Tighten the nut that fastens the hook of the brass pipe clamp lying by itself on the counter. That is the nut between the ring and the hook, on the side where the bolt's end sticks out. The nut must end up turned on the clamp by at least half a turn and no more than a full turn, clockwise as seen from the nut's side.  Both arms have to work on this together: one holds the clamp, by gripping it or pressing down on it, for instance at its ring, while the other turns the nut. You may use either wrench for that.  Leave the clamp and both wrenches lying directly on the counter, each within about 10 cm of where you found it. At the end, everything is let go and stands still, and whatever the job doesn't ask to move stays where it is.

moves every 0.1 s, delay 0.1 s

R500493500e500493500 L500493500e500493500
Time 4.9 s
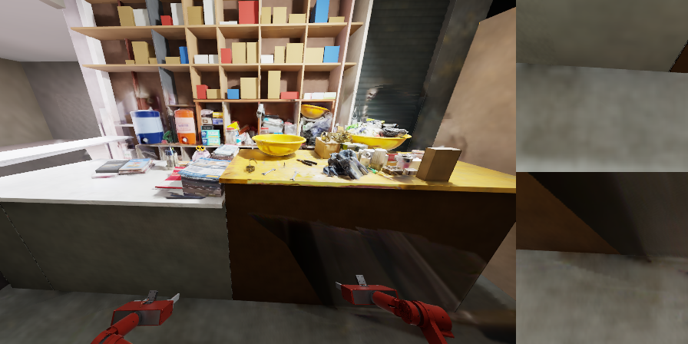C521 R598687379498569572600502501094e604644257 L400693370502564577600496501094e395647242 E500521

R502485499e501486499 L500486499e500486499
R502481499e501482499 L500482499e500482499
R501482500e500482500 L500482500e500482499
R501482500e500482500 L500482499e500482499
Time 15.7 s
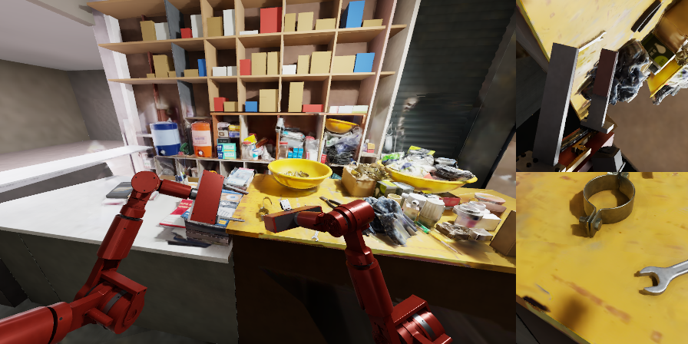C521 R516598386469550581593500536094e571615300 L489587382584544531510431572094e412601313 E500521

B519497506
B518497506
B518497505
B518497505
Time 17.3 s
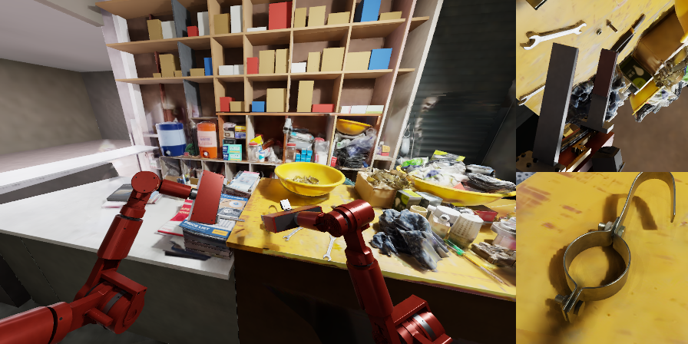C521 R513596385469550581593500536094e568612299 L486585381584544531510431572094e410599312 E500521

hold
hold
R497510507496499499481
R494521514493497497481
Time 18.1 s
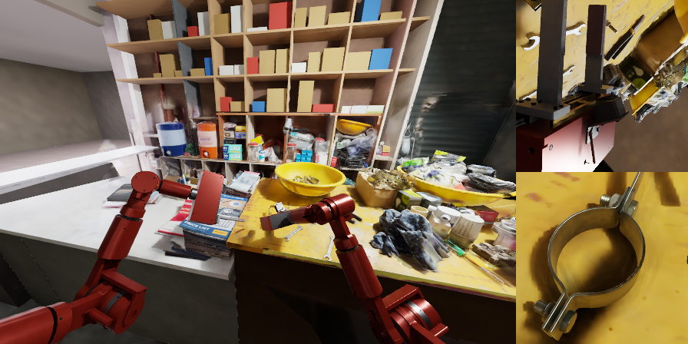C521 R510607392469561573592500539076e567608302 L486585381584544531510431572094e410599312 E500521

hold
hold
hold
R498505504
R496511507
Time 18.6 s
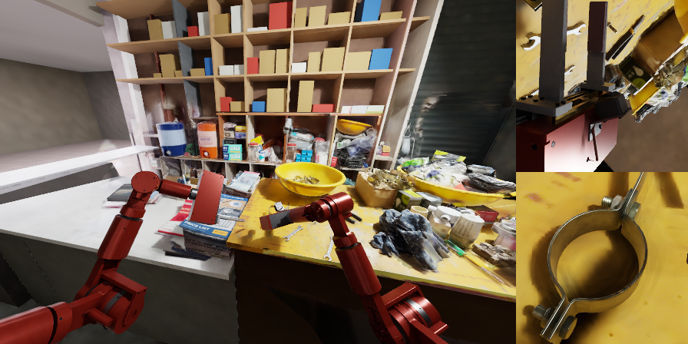C521 R510607393469562572592500540076e567607303 L486585381584544531510431572094e410599312 E500521

R497512506
R498510503
R499507501
R500504500
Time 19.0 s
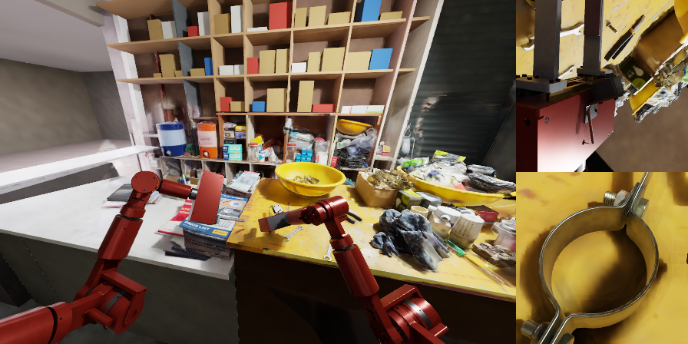C521 R509611394468561572592500540076e567608302 L486585381584544531510431572094e410599312 E500521

R500502500500500500460
R500500501500500500460
R500499501500500500460
R500500500500500500460
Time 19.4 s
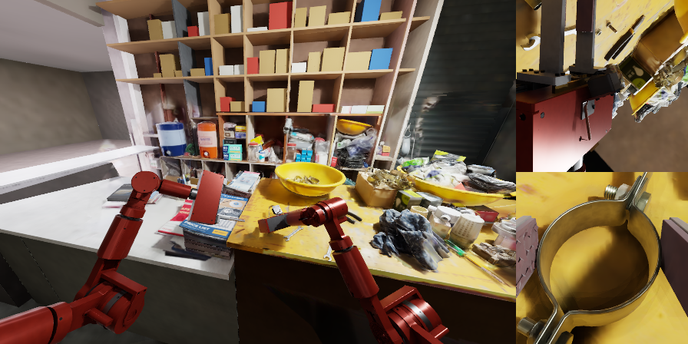C521 R509611395468561572592500540051e567609302 L486585381584544531510431572094e410599312 E500521

R500500500500500500460
R500499500500500500460
hold
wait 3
R500496500 L501500500500500500472
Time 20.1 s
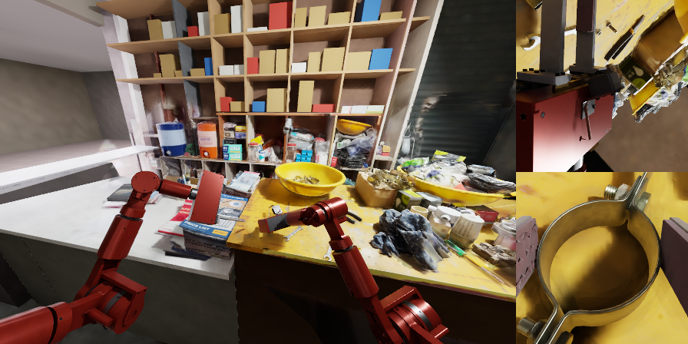C521 R509611395468561572592500540051e567609302 L486585381584544531510431572094e410599312 E500521

R500492500 L501500500500500500472
R500488499500499502490 L502501501500500500486
R500484498500497504490 L504501502e489499502
R501481495499495506490 L507502502e488498502
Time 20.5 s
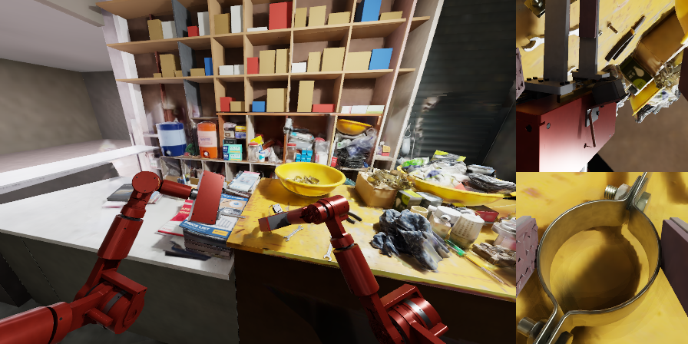C521 R509609394466562571591502541051e568608303 L487585381584544531510431572068e410599312 E500521

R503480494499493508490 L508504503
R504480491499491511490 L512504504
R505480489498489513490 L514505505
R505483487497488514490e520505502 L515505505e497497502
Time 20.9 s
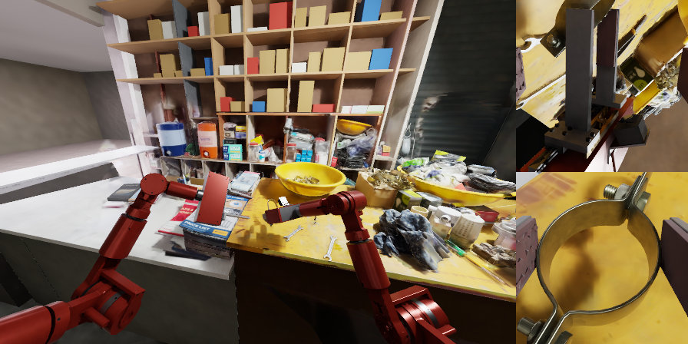C521 R509600391450557565584514552051e572608304 L491587382584544531510431572067e408598313 E500521

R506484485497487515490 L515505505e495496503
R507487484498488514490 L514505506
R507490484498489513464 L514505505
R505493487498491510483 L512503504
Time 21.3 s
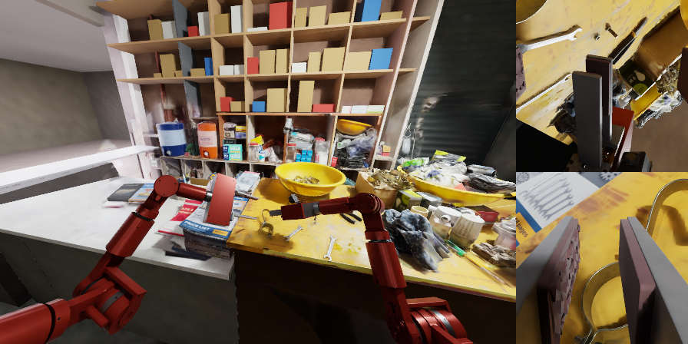C521 R511593384428546552568532566009e578610304 L497589385584544531510431572067e408596314 E500521

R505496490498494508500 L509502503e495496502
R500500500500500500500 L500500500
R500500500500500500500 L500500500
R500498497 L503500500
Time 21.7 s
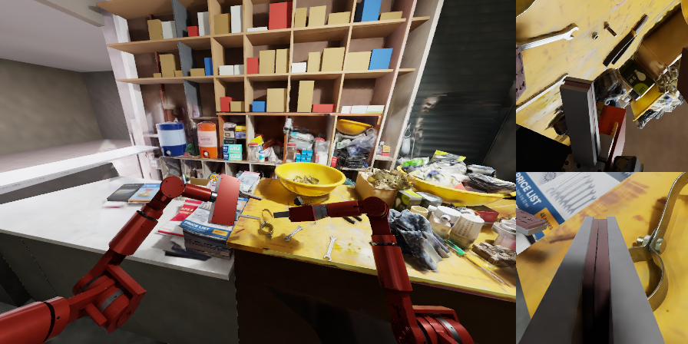C521 R512593381422541546561538570000e580612303 L499590386584544532510430571067e408595314 E500521

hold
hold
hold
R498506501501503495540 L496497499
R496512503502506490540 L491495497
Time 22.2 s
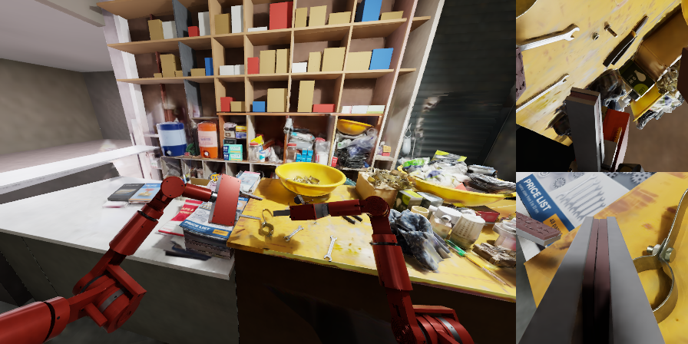C521 R513593382423542548563536569012e580612303 L500589385584544531510431571067e408595315 E500521

R494516504503509485540 L489494496
R494518504504511483540 L488494496
R493518504505511483527 L490495497e485497501
R493519504504510482509 L492496497e486497502
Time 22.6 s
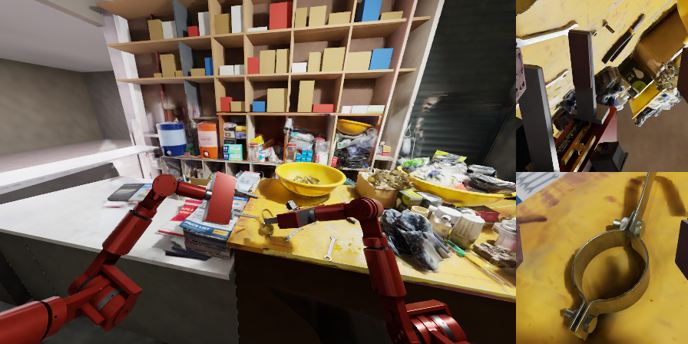C521 R511601383440554559577520560070e577612302 L496587384584544531510431571067e405595315 E500521

R494516503503509484500 L495498499
R495513503503508487500 L498499500
R497506502502504493500
R498501500
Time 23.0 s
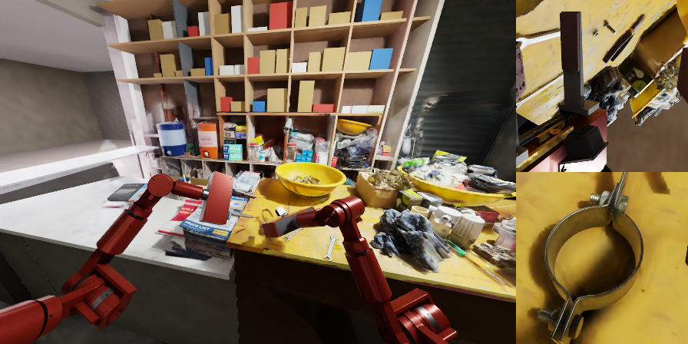C521 R508607384460562568586500551074e572610302 L494587384584544531510431571067e402594315 E500521

hold
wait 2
R497505504
R495512508500499500500
R496512507
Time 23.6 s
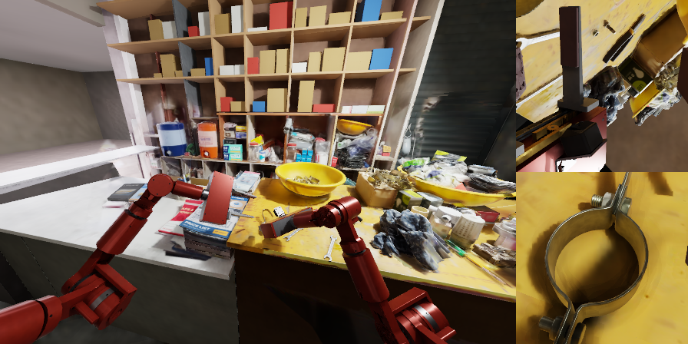C521 R508608386461562568586499551074e571610302 L494587384584544531510431571067e402594315 E500521

R497511504
R498507502
R500504500
R500501500500500500460
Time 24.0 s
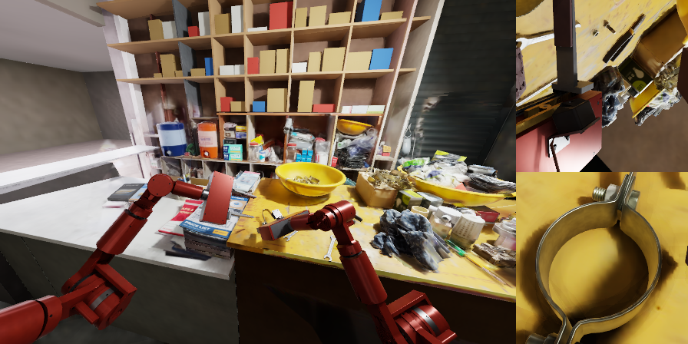C521 R507612387460562568586499551074e571611301 L494587384584544531510431571067e402594315 E500521

R500500500500500500460
R500500500500500500460
R500500500500500500460
R500500500500499500460
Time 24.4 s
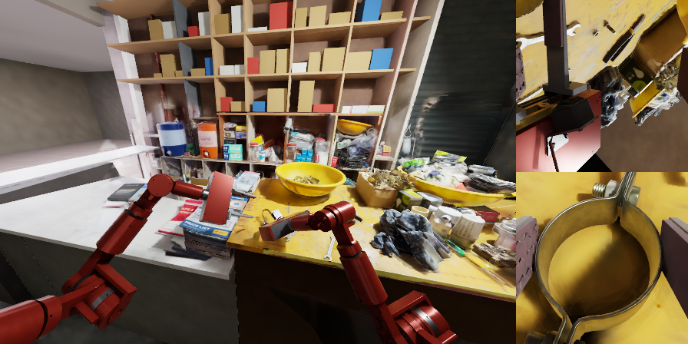C521 R507612387460562568586499551050e571612301 L494587384584544531510431571067e402594315 E500521

R500500500500500500460
hold
hold
hold
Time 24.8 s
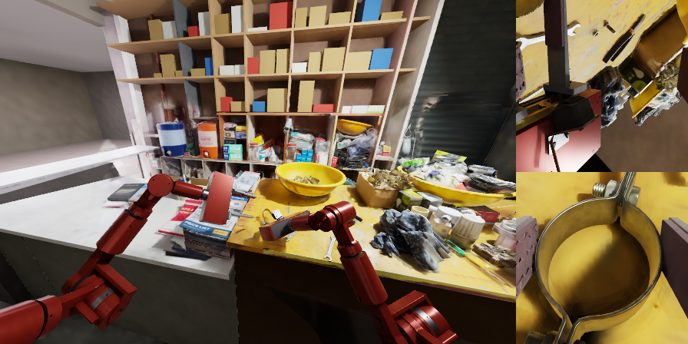C521 R507612387460562568586499551050e571612301 L494587384584544531510431571067e402594315 E500521

hold
R500496500
R500492500500499501490
R500487499499499502490 L502500500
R501484499499500503490 L503501500
R502481499499499506490 L503502501
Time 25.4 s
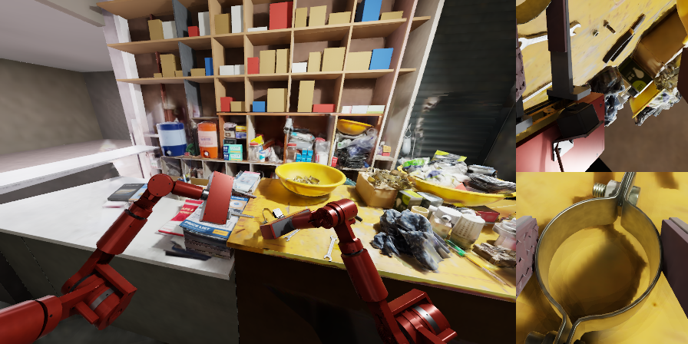C521 R507610387459562567585501552050e571610302 L494587384584544531510431571067e402594315 E500521

R503480498498498508490 L504502502
R505480496497497510490 L505502502
R505480495496497512490 L506503502
R507482495496497513490 L507504502e499497501
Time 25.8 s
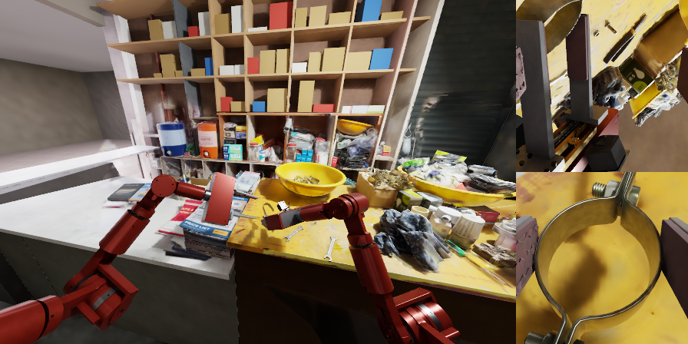C521 R508602385449559563582514555050e573609303 L496588384584544531510431572067e403594315 E500521

R507484494496497514490 L507503502e498496502
R508487494496497514490 L506503503
R508490494496497512490 L506503503
R507493495497497509490 L505502502
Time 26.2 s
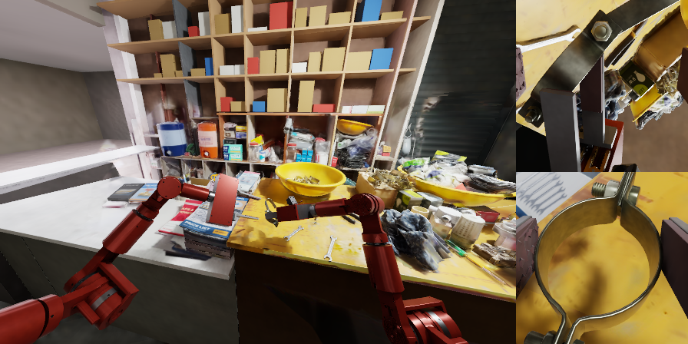C521 R511595383435550557575533557050e576610303 L499590385584544531510431572067e403594315 E500521

R505495495498498507490 L504501501
R503497497499499504490 L502501501
Re505500501
hold
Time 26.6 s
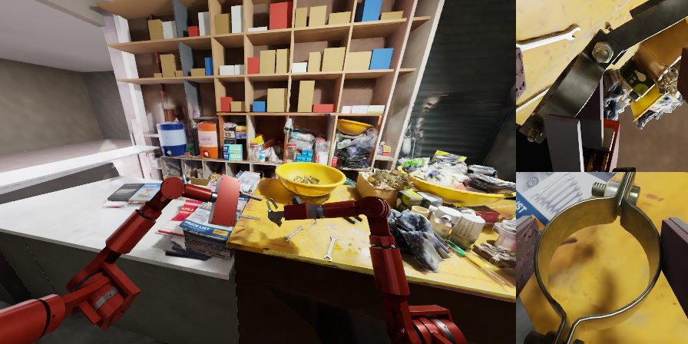C521 R513594381429546554571540558050e577612302 L500590386584544531510431572067e405593315 E500521

hold
hold
hold
L505501501504502501460
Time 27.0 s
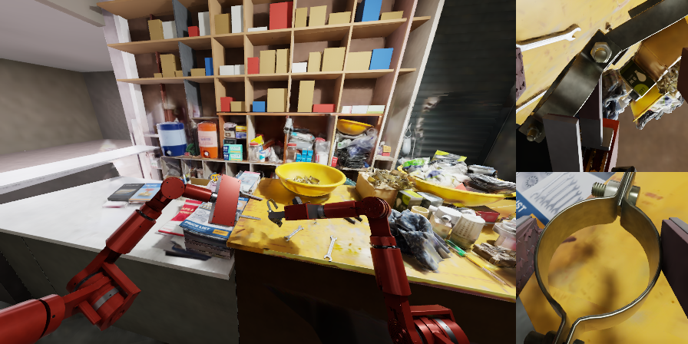C521 R513594381429546554571540558050e578612302 L500590386584544531510431572067e405593315 E500521

L508504503507504502460
L510506504509504503467
L511506505510504503486
L511505504509504502493
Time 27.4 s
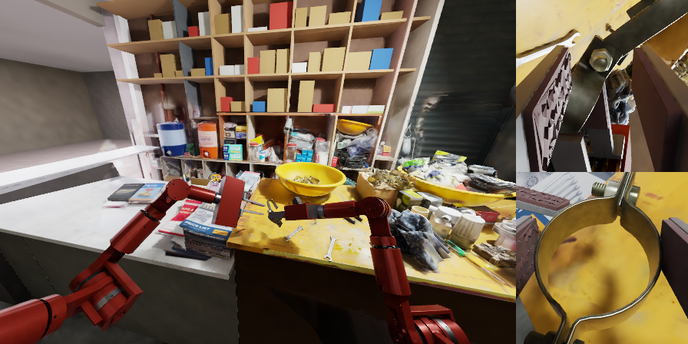C521 R513594381429546554571540558050e578612302 L504592387584544531516424563024e406593315 E500521

L509505503507504502500
L506503502505502502500e496494503
L504502502e494495503
hold
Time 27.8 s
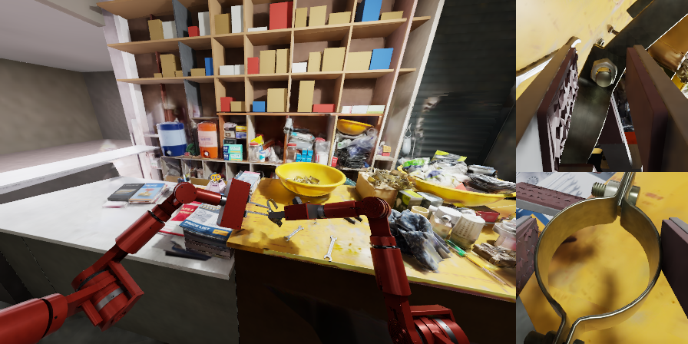C521 R513594381429546554571540558050e578612302 L507594388584543532521419554020e407592316 E500521

hold
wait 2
L501500500
L502501501
L504502501
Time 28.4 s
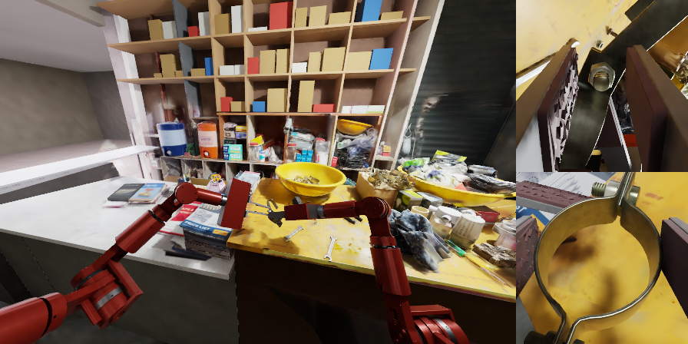C521 R513594381429546554571540558050e578612302 L507594389584543532521419554020e407592316 E500521

L505503502
L503501501501501500480
L501500500501501500480
L501500500500500500488
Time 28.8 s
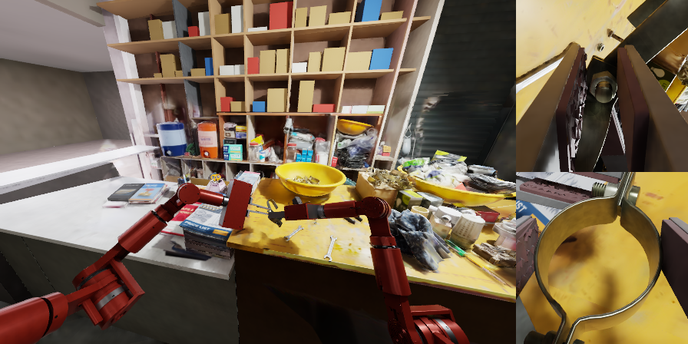C521 R513594381429546554571540558050e578612302 L508595389584543532521418554013e407591316 E500521

L501500500500500500488
L500500500500500500488
L500499500512506505490
L500498501525513509490
L501497501536518513490
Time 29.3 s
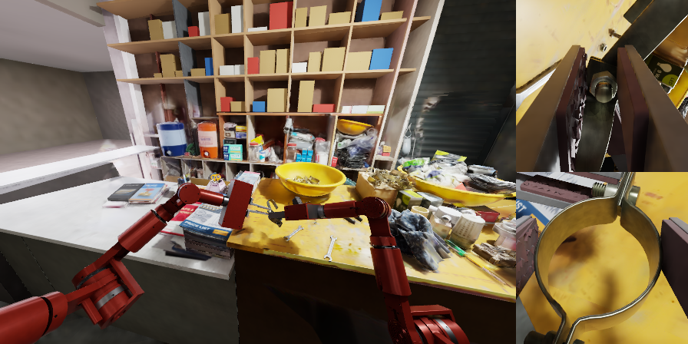C521 R513594381429546554571540558050e578612302 L509595390584543532529413541013e407591316 E500521

L502497500542521516490
L501498500537519514490
L501498500530515511490
L501498499516508506490
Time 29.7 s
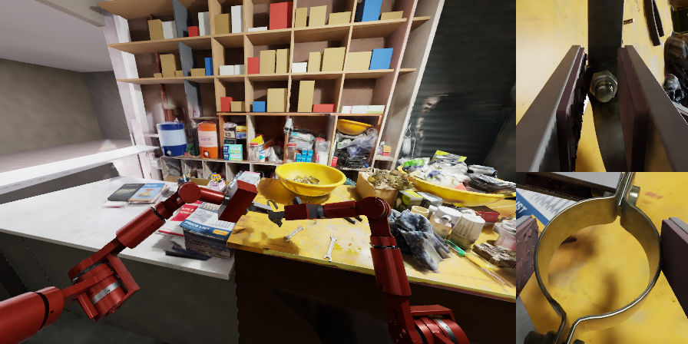C521 R513594381429546554571541558050e578612302 L509594390584543532551416479013e405588318 E500521

L500499499503502502490
hold
hold
hold
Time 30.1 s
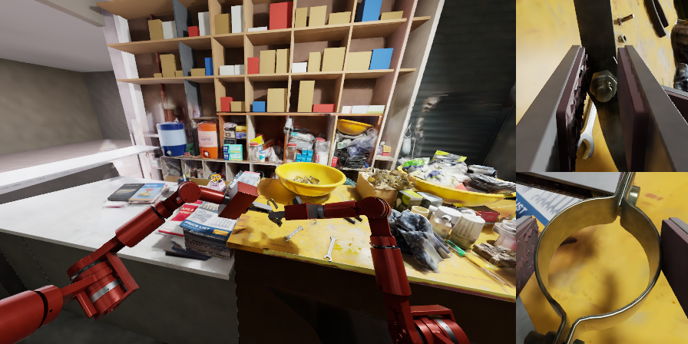C521 R513594381429546554571541558050e578612302 L509594390584543532553420470013e404587318 E500521

hold
L500500500500500500514
L500500500500500500507
hold
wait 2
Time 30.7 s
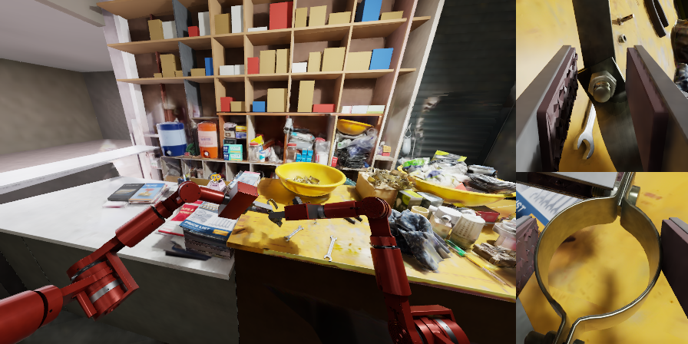C521 R513594381429546554571540558050e578612302 L509594390584543532552420470020e404587318 E500521

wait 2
L497498499494496497500
L494497498487493495500
L493499498471486489500
L494500499458479484500
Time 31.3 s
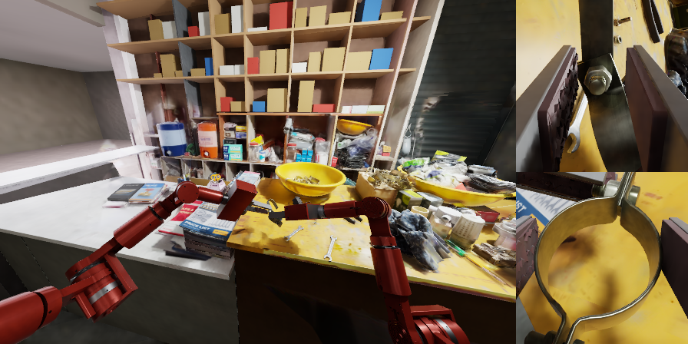C521 R513594381429546554571540558050e578612302 L508593389585543532546411497020e404589317 E500521

L498503499457478484500
L500503499459480485500
L500502499478489492500
L500500500496498498500
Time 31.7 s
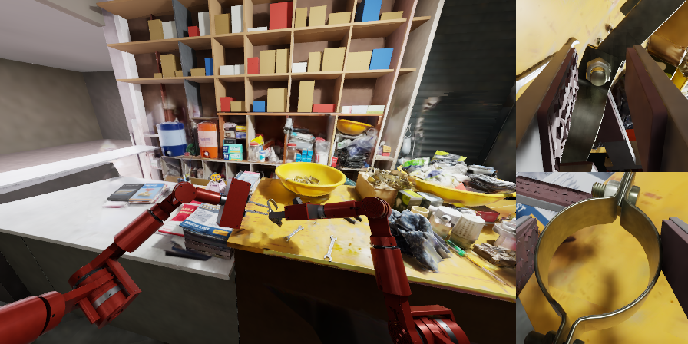C521 R513594381429546554571540558050e578612302 L507594389585543532522417552020e405591316 E500521

hold
hold
hold
hold
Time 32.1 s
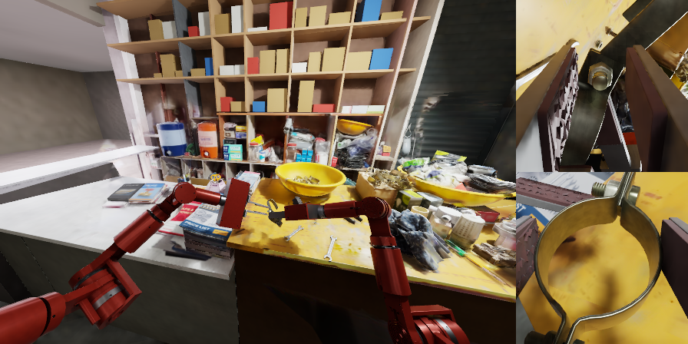C521 R513594381429546554571540558050e578612302 L507594389585543532521418553020e406592316 E500521

L502501500
L504502500
L505502501
L506502501
L503501501500500500480
L501499500500500500480
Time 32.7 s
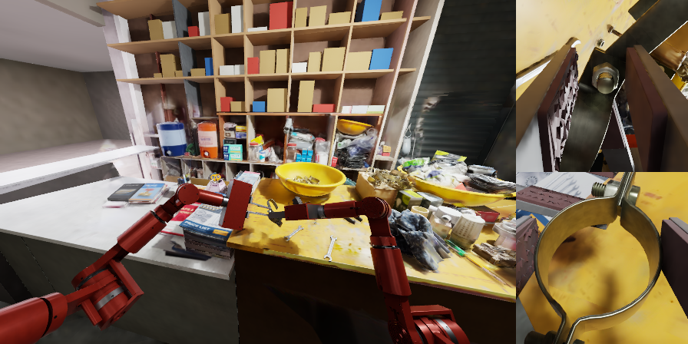C521 R513594381429546554571540558050e578612302 L509595389585543532521418553016e407592316 E500521

L500499500499500500488
L500500500500500500489
L500499500500500500489
L500499500512506505490
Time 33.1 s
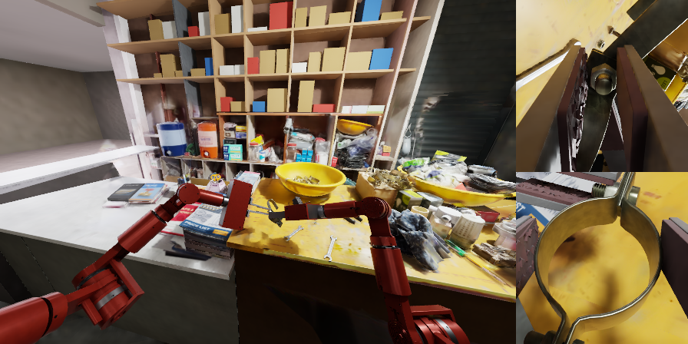C521 R513594381429546554571540558050e578612302 L509595389585543532522418554012e407591316 E500521

L501498501525512509490
L501497501536518513490
L501497500543521516490
L501497500537519514490
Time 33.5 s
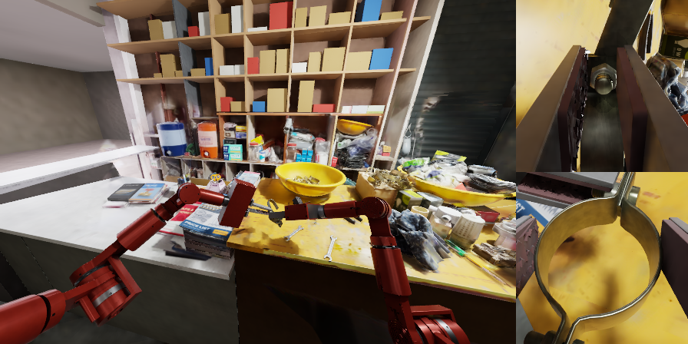C521 R513594381430546554571541558050e579612302 L509595389584543532546411499012e405589317 E500521

L501498500530515511490
L501498500516508506490
L500499500503502501490
hold
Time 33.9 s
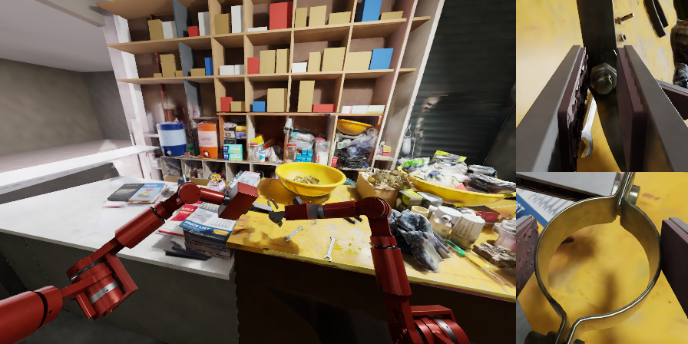C521 R513594382430546554571540558050e579612302 L509594390584543532552420471012e404587318 E500521

hold
hold
hold
L500500500500500500514
L500500500500500500508
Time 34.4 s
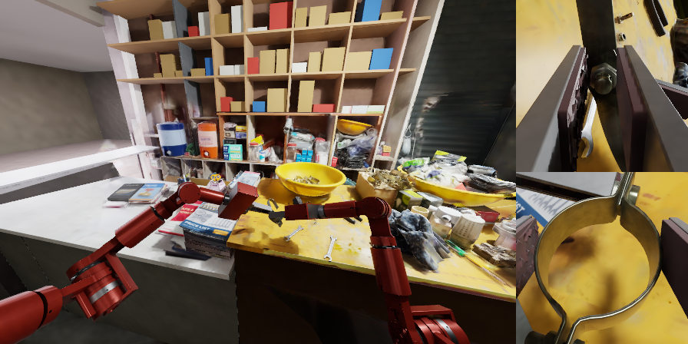C521 R513594381430546554571540558050e579612302 L509594390584544532553420470017e404587318 E500521

hold
hold
hold
hold
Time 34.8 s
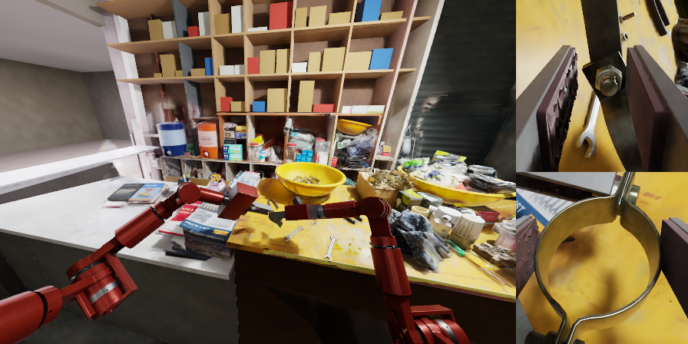C521 R513594381430546554571540558050e579612302 L509594390584543532552420470021e404588318 E500521

hold
L497498499494496498500
L493497498487493495500
L493499498471486489500
L495501498457479485500
L498503498457479484500
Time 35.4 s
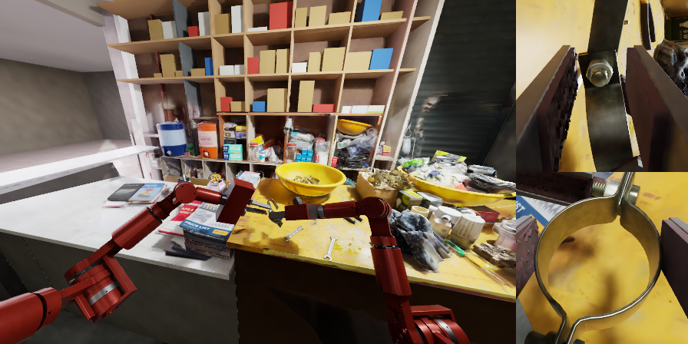C521 R513594381430546554571540558050e579612302 L507593389585543532543410508020e403589317 E500521

L500503499460480485500
L500503500478489492500
L500500500496498498500
hold
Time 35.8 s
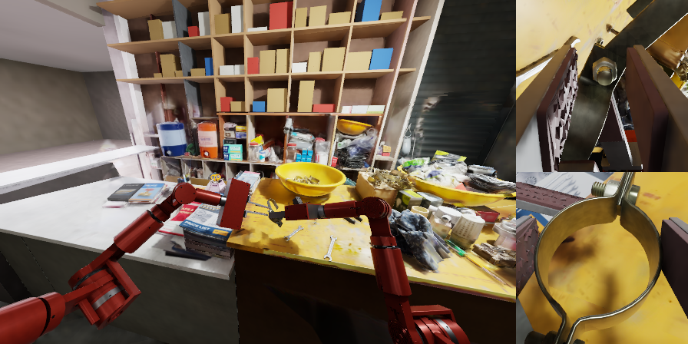C521 R513594381430546554571540558050e579612302 L507594388585543532521418554020e405592316 E500521

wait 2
L502501501
L504501503
L505502503
L505502502
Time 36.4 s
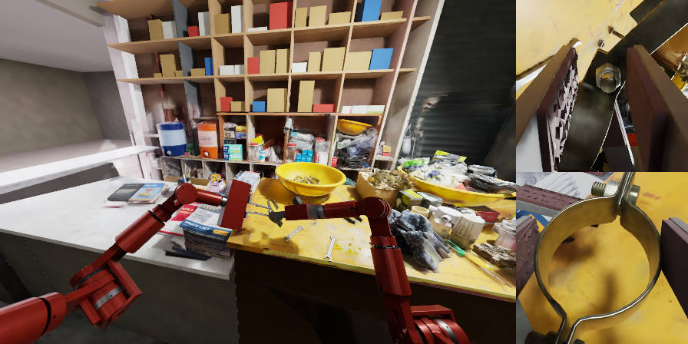C521 R513594381430546554571540558050e579612302 L508595389585543532521418554020e406592316 E500521

L503501501500500500480
L501499500500500500480
L500499500500500500489
L500500500500500500489
